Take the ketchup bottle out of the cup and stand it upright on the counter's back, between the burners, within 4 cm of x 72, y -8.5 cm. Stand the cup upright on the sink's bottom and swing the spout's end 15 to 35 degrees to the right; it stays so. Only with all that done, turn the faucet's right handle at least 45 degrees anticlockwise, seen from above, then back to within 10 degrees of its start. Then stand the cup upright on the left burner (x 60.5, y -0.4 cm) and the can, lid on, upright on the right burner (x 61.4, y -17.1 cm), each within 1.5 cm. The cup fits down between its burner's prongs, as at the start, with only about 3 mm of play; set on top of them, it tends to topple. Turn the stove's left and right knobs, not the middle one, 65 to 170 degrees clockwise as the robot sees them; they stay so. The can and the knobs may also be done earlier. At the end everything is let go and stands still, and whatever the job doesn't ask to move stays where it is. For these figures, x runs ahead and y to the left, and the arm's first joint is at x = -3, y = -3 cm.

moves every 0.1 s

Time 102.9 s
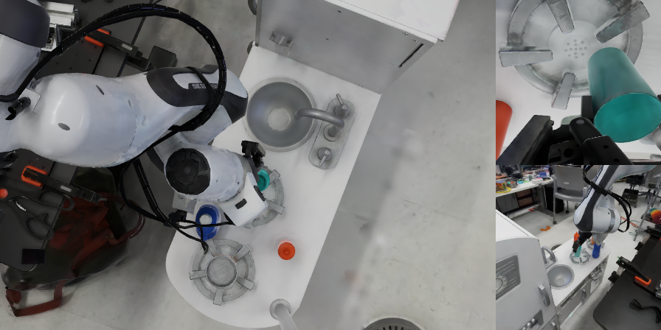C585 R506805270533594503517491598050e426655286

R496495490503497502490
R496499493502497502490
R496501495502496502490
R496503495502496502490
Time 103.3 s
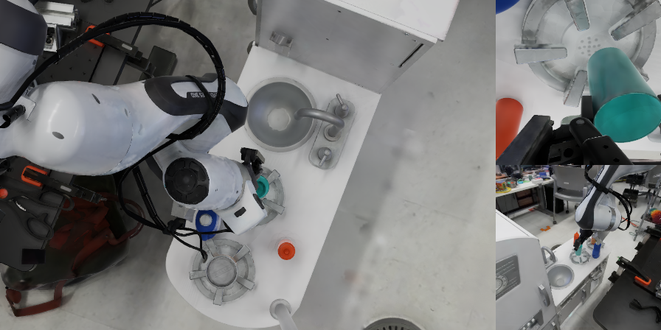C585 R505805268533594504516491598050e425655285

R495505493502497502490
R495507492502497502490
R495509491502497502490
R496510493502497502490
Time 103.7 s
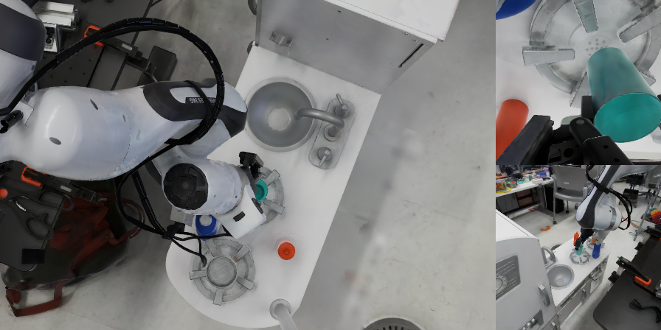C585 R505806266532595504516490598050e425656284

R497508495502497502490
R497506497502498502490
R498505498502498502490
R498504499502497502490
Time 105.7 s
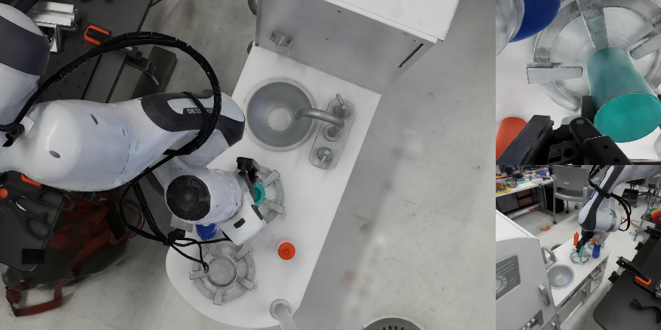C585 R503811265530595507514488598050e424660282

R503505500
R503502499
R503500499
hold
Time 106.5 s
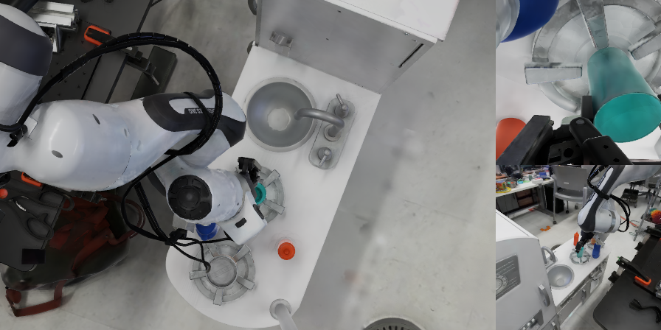C585 R504812265530595507514488598050e424661282

R500500499500500499517
R499500499500500499517
R494483498500500500517
R489467497500500499511
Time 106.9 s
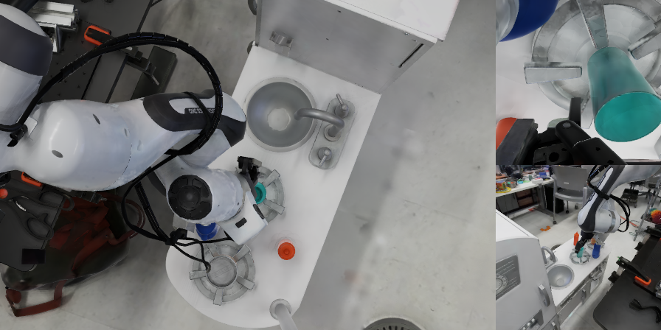C585 R504811265531595507514489598067e424660282

R484453496
R478442497
R478452500500500500460
R480465504500500501460
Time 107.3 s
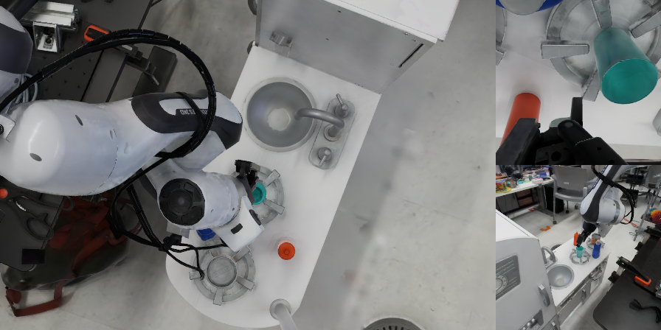C585 R503800262532595506514489598058e422652280

R483479507500499501460
R486488508501500501460
R488491506501500501460
R490491504500500500466
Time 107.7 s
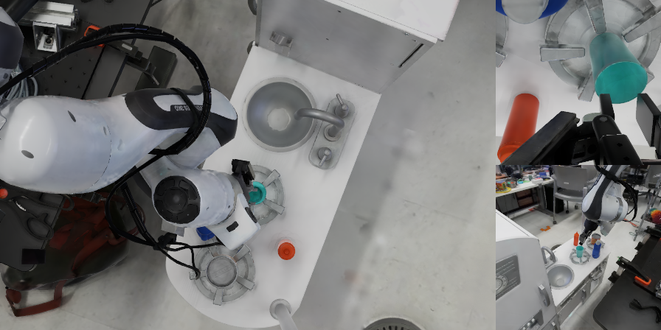C585 R501798263531595506514489598018e421648281

R492491503500500500476
R494492502500500500486
R497495501
R499498500
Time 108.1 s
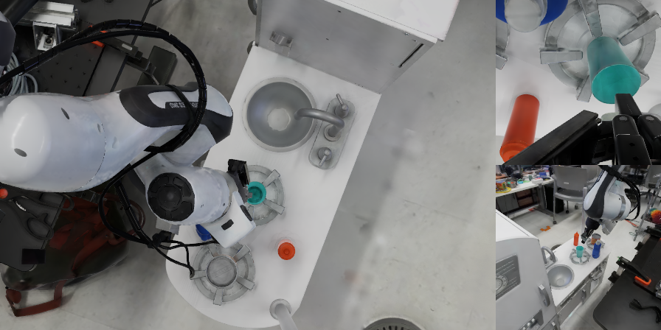C585 R499796264530595506514489598000e420645280

hold
R501502500
R502503499
R502502499
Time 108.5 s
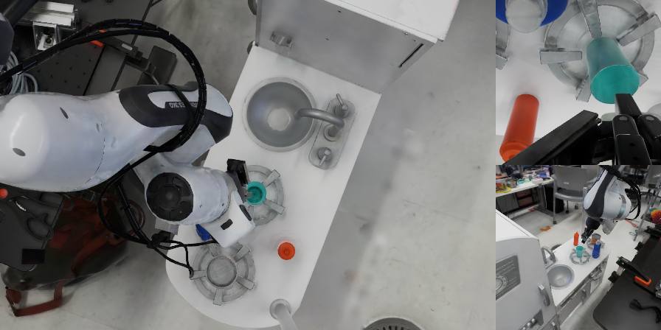C585 R499796264530595506514489598000e420644281

R502502499
R502502499
R502502499
R502502499
R502502499
R501503500501501499500e500503498
R497504503501502499500e500503499
R492506508502504500500e500502499
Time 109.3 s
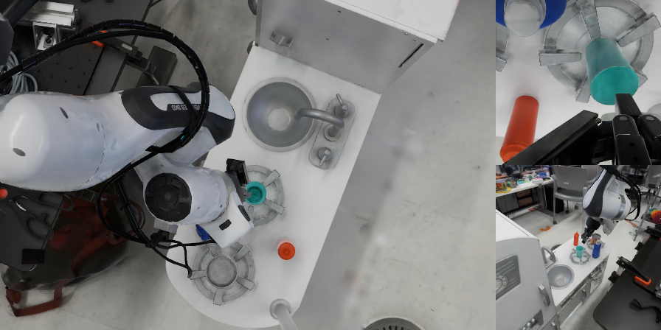C585 R498796264531595507515488598000e420645281

R484508513502506500500e501501501
R474510519502508502500e501499502
R465510523502509503500e501497502
R457510526502509505500e500496503
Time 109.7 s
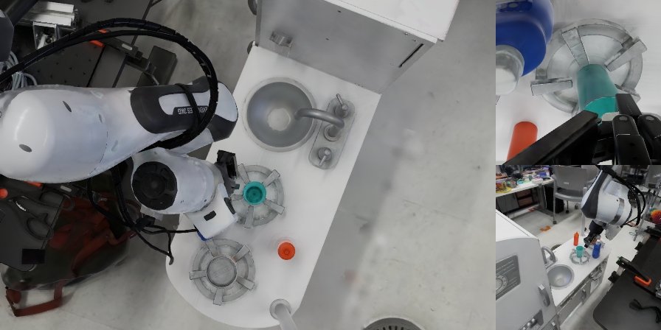C585 R491799269530595506524486596000e421645281

R452509528501508507500e500495503
R450507527501507508500e500494502
R451504526501506508500e499493502
R457501522501505507500e499493502
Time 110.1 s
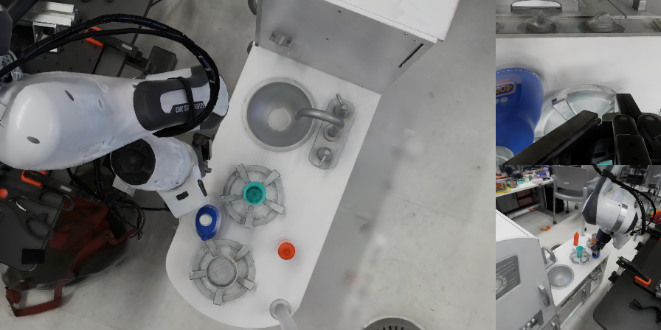C585 R477803278523597506533487594000e421645282

R469497515500503505500e499493502
R483494507500502503500e498493501
R492493501
R497493498
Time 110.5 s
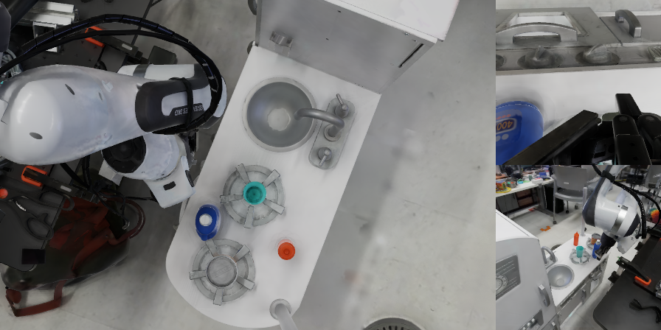C585 R471804281519598506535488593000e421644282

R499493498
R499493498
R499494499
R498495499
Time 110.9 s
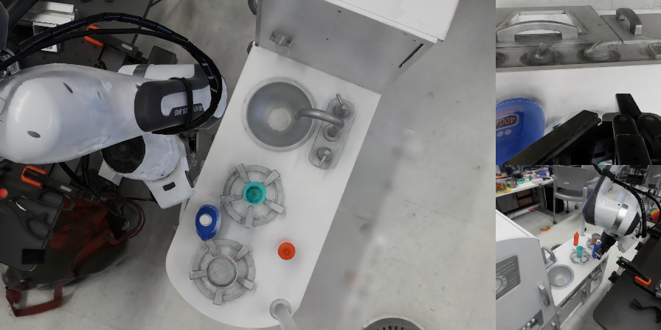C585 R471802280520598505536488593000e421643282

R498497500
hold
hold
hold
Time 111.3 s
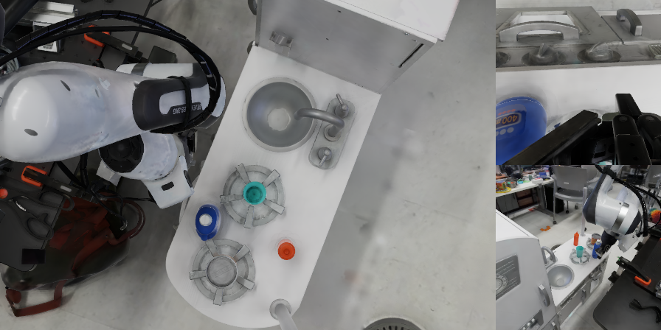C585 R471802280519598505535488593000e421642283

hold
R501502501
R502501501
R502501501
R502501501
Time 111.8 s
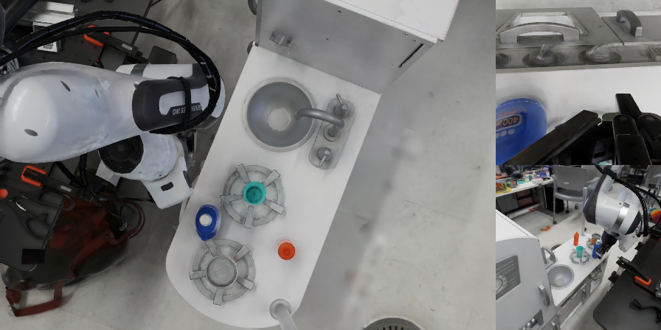C585 R470802280519598505535488593000e421642283

R502501501
R502501500
R502501500
R502501499
R502501499
R502515500
R501529502
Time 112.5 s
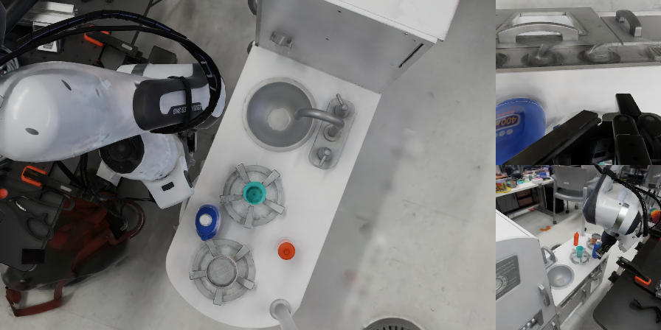C585 R471802281519598506535488593000e421644283

R501544504
R501555504
R501557503
R503557500
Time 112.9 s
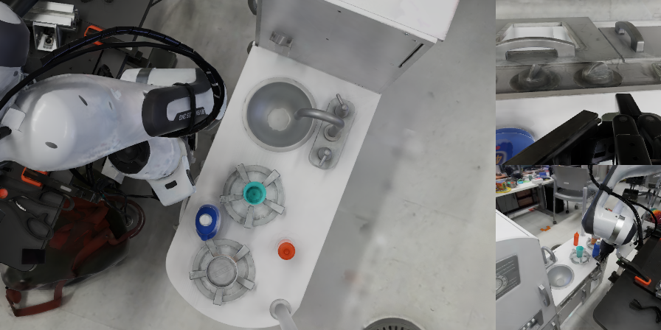C585 R470814283518598507535487593000e423654281

R504552498498500498500
R506545497498501498500
R506539496498501498500
R505529495497501498500
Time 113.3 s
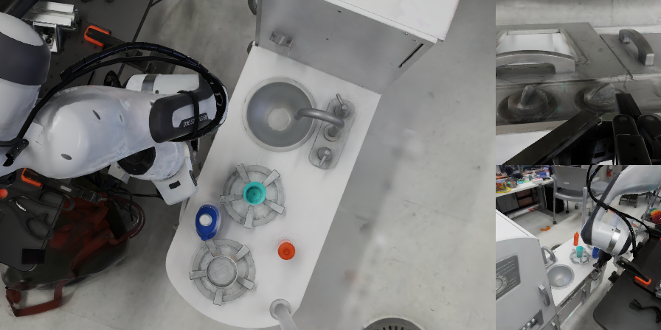C585 R470826284518598508536486592000e424665281

R504525495497500498500
R503522495497500498500
R503520496497499498500
R502519496497500499500
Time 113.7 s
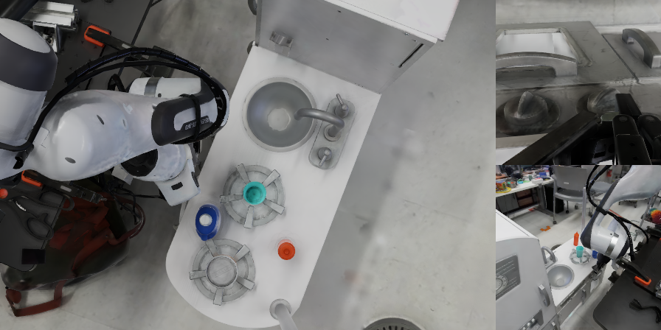C585 R471830284519598508536486592000e424670281

R501518496497500499500
R501518496497499499500
R500518497497499499500
R500516498497499499500
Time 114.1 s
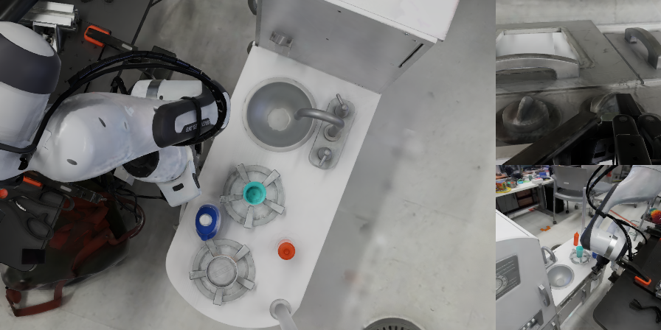C585 R472833283519598508536486592000e423673281

R499513498497499499500
R499511498497499499500
R499508497497499499500
R499507497497499499500
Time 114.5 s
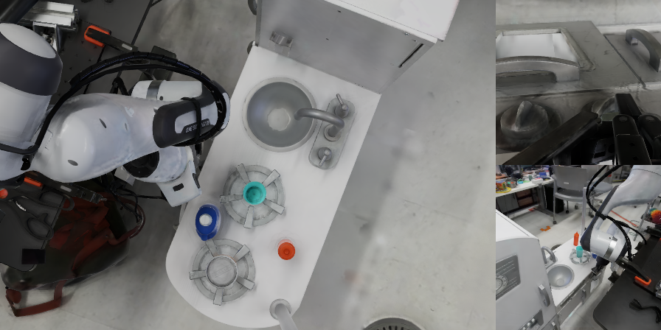C585 R472834283519598507536486592000e423675281

R499507497497499500500
R499506499e498508499
R500505500
R500502500
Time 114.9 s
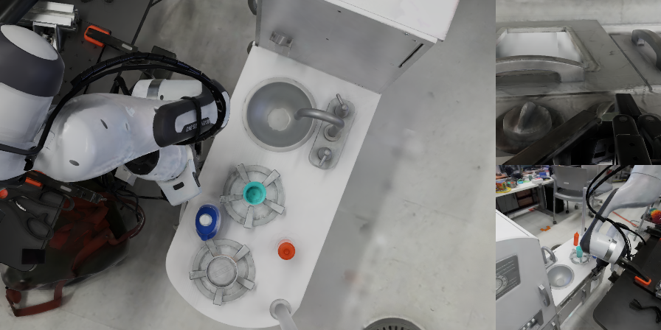C585 R471836283519598505535488593000e423677282

hold
hold
R499498499
R500498499
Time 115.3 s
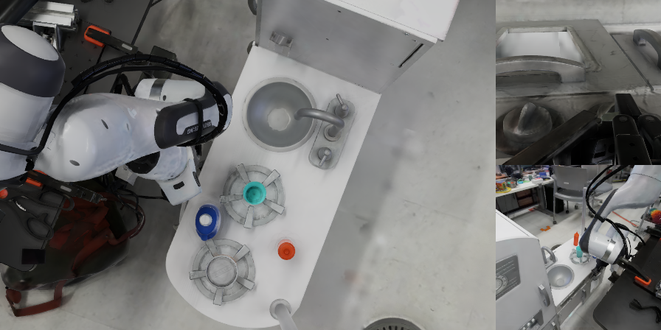C585 R472836282519598505535489593000e423677282

hold
hold
R500498502
R500498502
R500498501
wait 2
R502500498
R505501496
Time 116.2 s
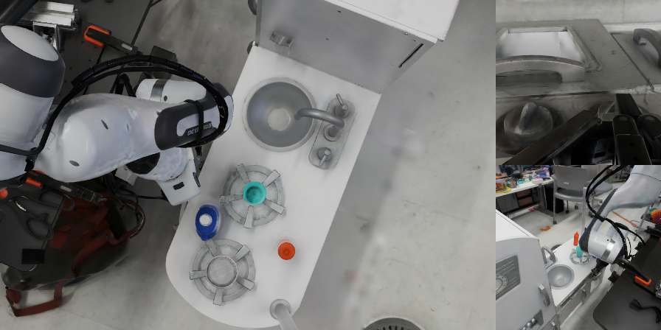C585 R472836282519598505536488593000e423677282

R504503492
R503505488
R502509489
R502512491
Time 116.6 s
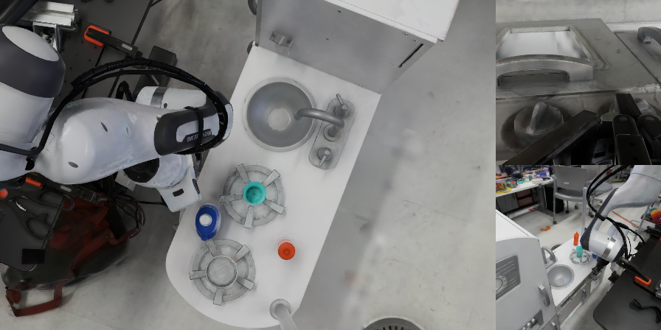C585 R471837280519598506536487592000e423678282

R504515495
R505519497
R506520501
R506520504
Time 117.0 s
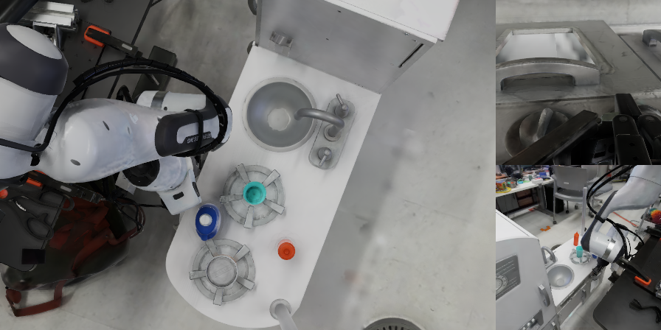C585 R471840279519598506535487593000e423679283

R506517509
R506513513
R505510511
R505509511
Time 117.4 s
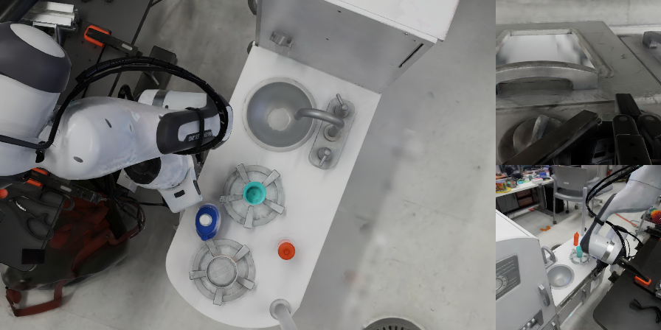C585 R471842280519598506535487593000e423681283

R494508512
R483507513
R478497510501500504500
R475487507504499508500
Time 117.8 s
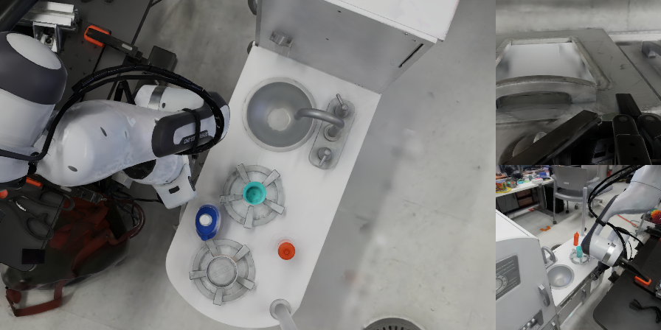C585 R467842282518598507537487592000e423681283

R480474497505499512500
R486461491505498515500e542437568
R495459478501499516500
R497463470498500516500
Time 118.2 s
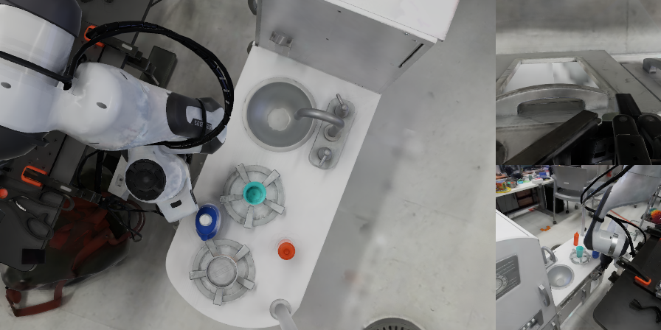C585 R465836277507599512536486592000e431670295

R494475470497500514500
R488489464495501511500
R486500461494501509500
R488505462493501507500
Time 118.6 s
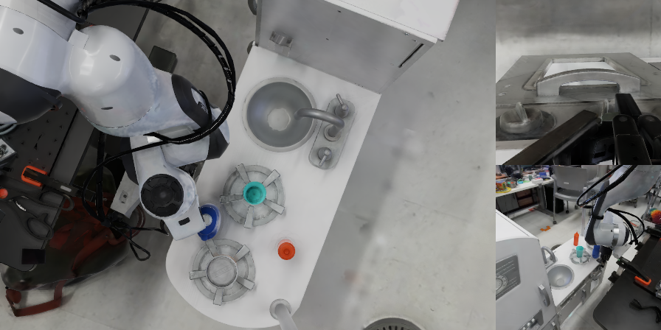C585 R463830266498600508537493592000e434666303

R491510468493500503500
R496514475492499500500
R498516481492499498500
R500515482492499497500
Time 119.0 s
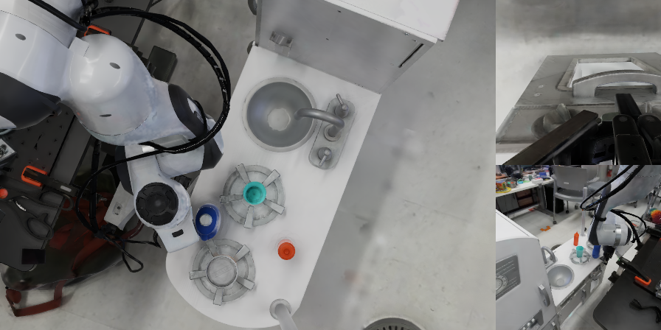C585 R460832259497600502538499592000e434669302

R502514485493499496500
R503512486494499496500
R505509489496499497500
R505509490495499495500
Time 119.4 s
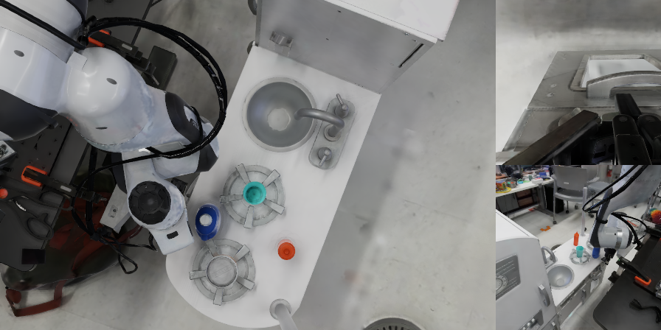C585 R459835256499600499538501593000e432671298

R506510491494499492500
R505512492494499490500
R504511492496500493500
R503508491497500495500
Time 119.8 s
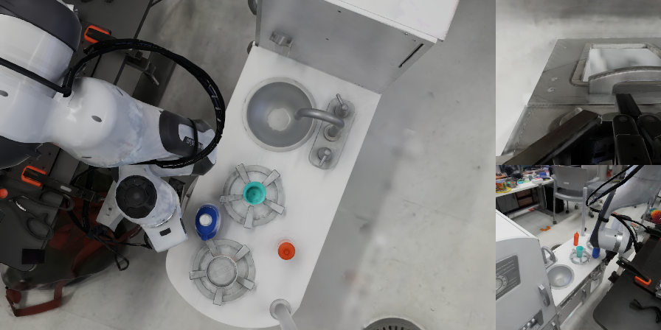C585 R459836256506600496537502593000e429673291

R505505491497500497500e494509489
R507504495497500498500
R507504498497500499500
R506504499497499499500
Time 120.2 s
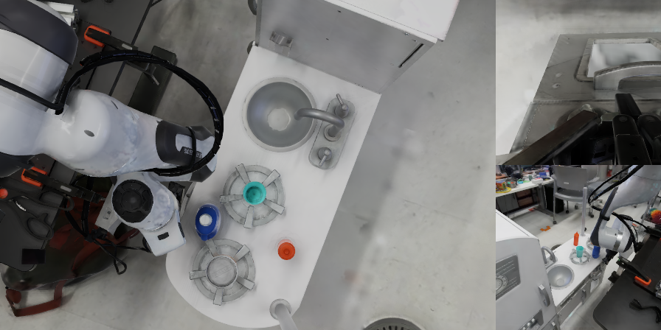C585 R459837254508600495538501593000e427674288

R504504499
R502504499
R500503498
R500501498
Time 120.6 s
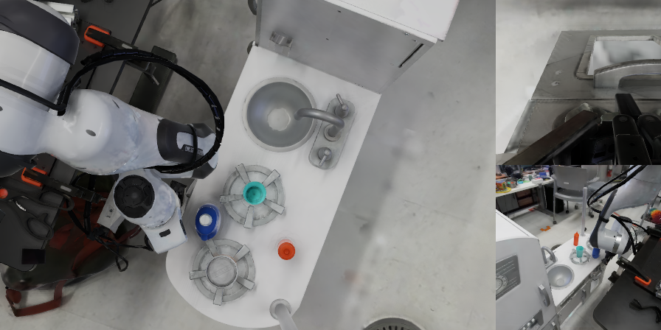C585 R460838254509599493537503593000e427675288

hold
hold
hold
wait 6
R500499495
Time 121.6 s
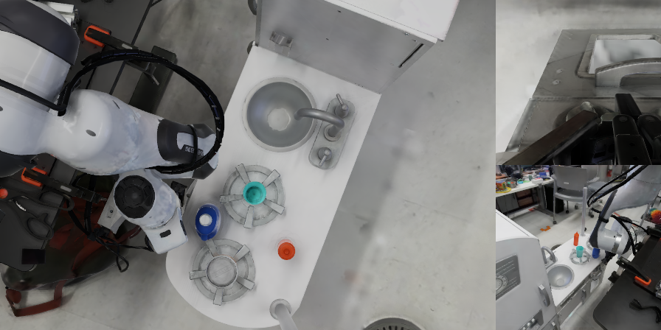C585 R460838254509599493537503593000e427676288

R502499491
R501499486
R500499484
R498500483
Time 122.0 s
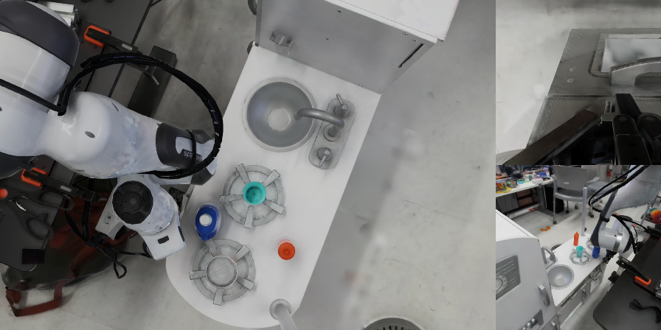C585 R459837250508599491537505593000e427676288

R498501481
R498505483
R498509485
R500509491
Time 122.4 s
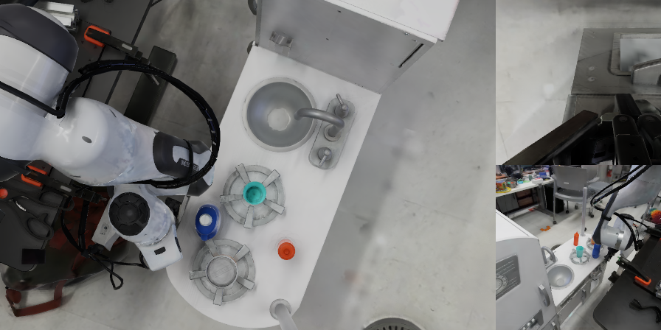C585 R457837245508599491537506593000e426676287

R502509496
R504508500
R504507501
R495505504504500502500
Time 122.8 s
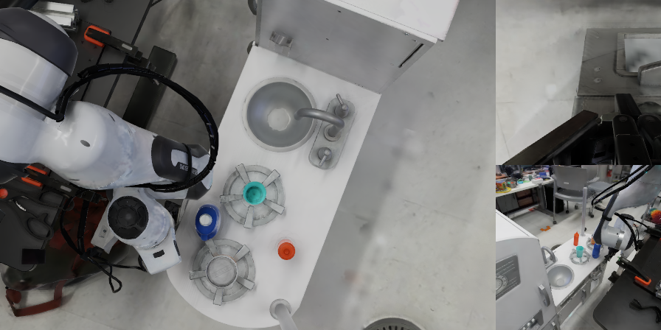C585 R457838244508599491537505593000e426677287

R485504506505500506500
R483494505505500508500
R483484506504501509500
R489473507504501509500
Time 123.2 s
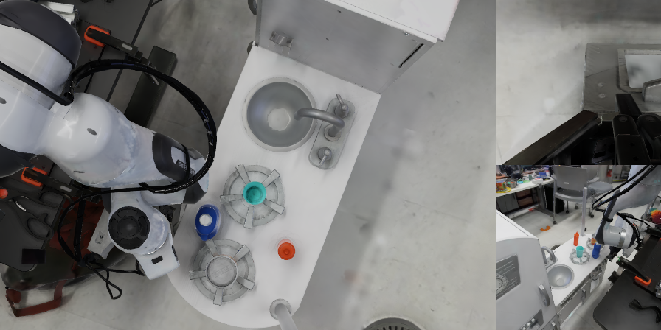C585 R453838243502600495536504593000e428676290

R492463509504502509500
R495457508504502508500
R496454509504503508500
R500448514504503505525
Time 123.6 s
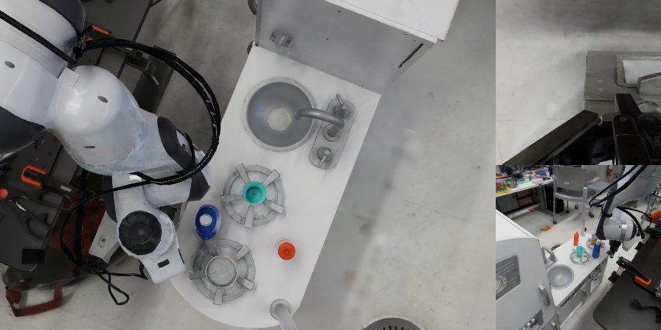C585 R454829243496600497535504594002e431668296

R504444518503503502525
R512436525502503498540
R517429530502503495540
R517431530502503494540
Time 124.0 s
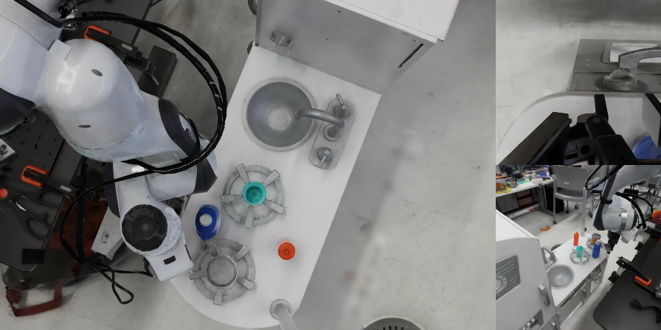C585 R460815246499600498534503594036e432655299

R515436529502503493540
R506454522501503495540
R498471516501503497537
R494484511500502499527
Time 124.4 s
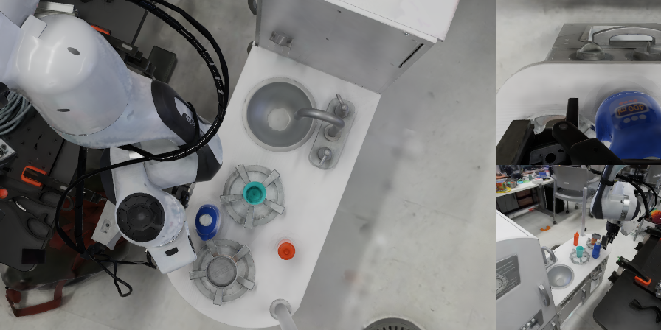C585 R464803251503600499536500593074e430643301

R493491508500502499518
R495494507499501499508
R497494506
R499493505
